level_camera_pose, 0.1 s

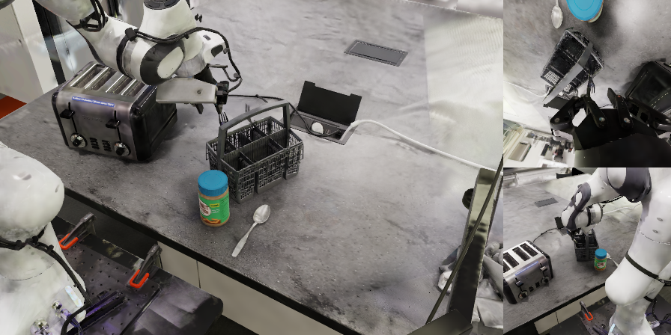R -102 652 971, 19 93 31, -97 13 21, 46. Camera 870, 0 66 75, 100 0 0
R474663493519593531403513521046

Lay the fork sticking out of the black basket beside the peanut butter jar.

R479665496521593529403516517046
